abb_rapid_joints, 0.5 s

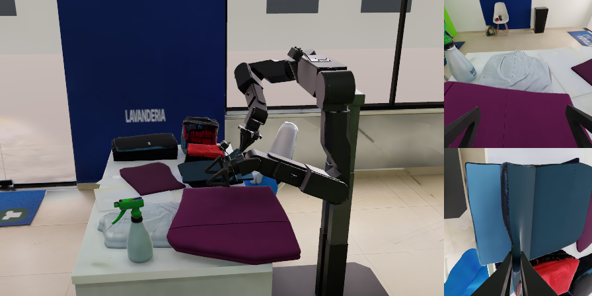R joints -65 53 115 -132 -22 -8 67, 274 -169 127, 42 11 -90, 90 3 43, 9. L joints -1 -5 1 113 6 0 -42, 446 229 176, 94 -1 -34, -1 -100 0, 99. Camera 552 1788 853, -9 -94 -34, -100 10 0
T_ROB_R: MoveAbsJ [-65.1,52.6,114.7,-132.4,-22.4,-7.6,67.0], vmax, fine, tool0;
T_ROB_R: g_MoveTo 8.9;
T_ROB_L: MoveAbsJ [-1.0,-5.2,1.3,113.3,5.6,-0.1,-42.2], vmax, fine, tool0;
T_ROB_L: g_MoveTo 99.1;

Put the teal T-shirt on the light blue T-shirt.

T_ROB_R: MoveAbsJ [-56.6,51.8,113.4,-128.5,-18.4,-7.7,66.3], vmax, fine, tool0;
T_ROB_R: g_MoveTo 0.0;
T_ROB_L: MoveAbsJ [-1.2,-5.1,1.2,113.2,5.4,0.0,-41.9], vmax, fine, tool0;
